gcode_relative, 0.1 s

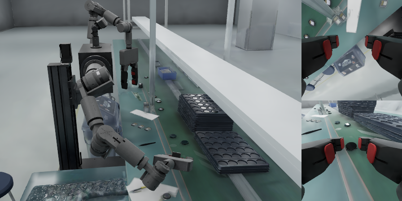R 450 -415 25, 39 81 -44, 90 -44 -2, 64. L 223 402 216, -1 0 -100, -70 -71 1, 106. Camera 94 -1768 879, 13 93 -34, 99 -13 0

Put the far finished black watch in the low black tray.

T1 G91 G1 X0.0 Y0.0 Z0.0 A0.0 B-0.2 C0.1 S11.8
T2 G91 G1 X0.0 Y0.0 Z0.0 A0.0 B0.0 C0.0 S105.8
